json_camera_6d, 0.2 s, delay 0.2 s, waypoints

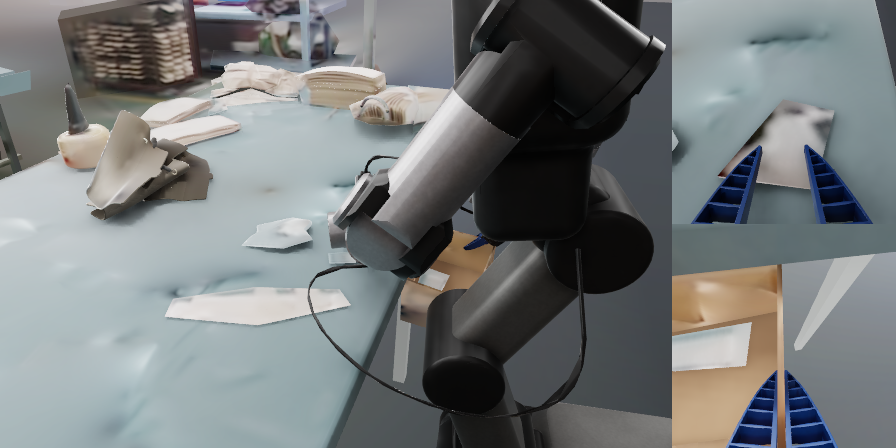R 339 57 1309, -54 49 69, 51 -46 73, 5. L 57 12 1183, 3 2 100, 100 1 -3, 43. Camera 603, 0 -87 -49
{"right": {"position": [0.339, 0.057, 1.309], "rotation": [-0.671, -0.741, -0.001, 0.509, -0.461, 0.727], "gripper": 0.005}, "left": {"position": [0.057, 0.012, 1.183], "rotation": [0.015, -1.000, 0.020, 0.999, 0.014, -0.033], "gripper": 0.043}}

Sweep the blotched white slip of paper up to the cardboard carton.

{"right": {"position": [0.340, 0.058, 1.309], "rotation": [-0.670, -0.742, -0.002, 0.509, -0.461, 0.727], "gripper": 0.000}, "left": {"position": [0.123, 0.024, 1.172], "rotation": [0.065, -0.997, 0.042, 0.991, 0.060, -0.117], "gripper": 0.043}}
